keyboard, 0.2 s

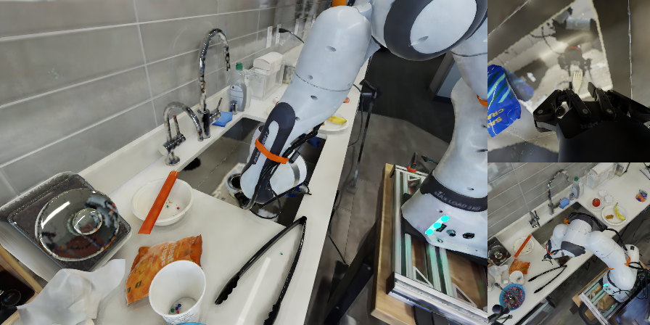R 55 634 590, -10 99 14, -81 0 -59, 44. Camera 677, 3 60 80, 100 -6 0

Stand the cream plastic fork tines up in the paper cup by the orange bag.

> a2 f5 w1
